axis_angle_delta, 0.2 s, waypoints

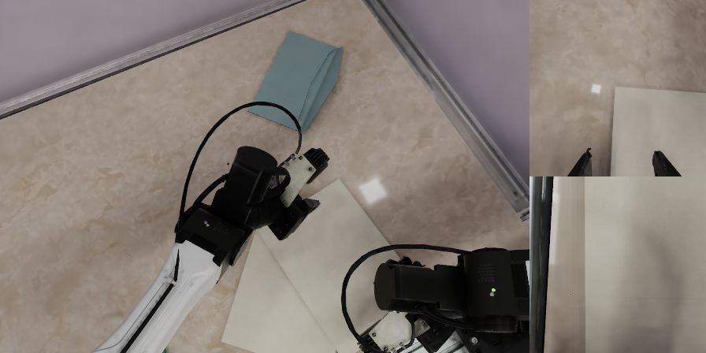R 96 -228 40, 4 13 -99, 98 18 6, 79. L 327 -175 61, 5 -77 -63, -98 -16 11, 44. Camera 147 1 766, 32 -17 -93, -45 -90 1

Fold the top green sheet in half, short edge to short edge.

right position: 0.2 0.6 -1.0; rotation: 0.76 -0.49 -0.43 2.1; gripper: 7.9
left position: -0.3 0.0 -2.8; rotation: 0.58 0.61 -0.54 1.6; gripper: 4.5
